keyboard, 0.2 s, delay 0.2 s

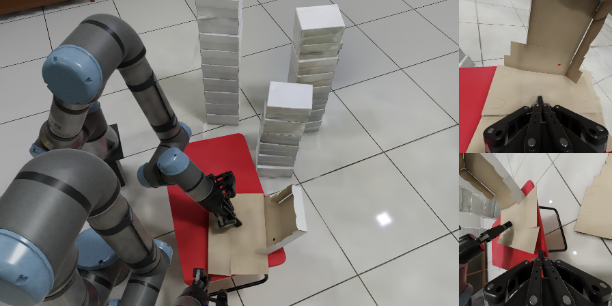R -67 1068 367, 20 71 68, 1 69 -72, 1. L 20 1071 540, 58 79 -20, 1 -26 -97, 0. Camera 1088, 0 80 60, 100 0 0

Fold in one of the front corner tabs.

R> d3 r10 w4 x1 L> x1
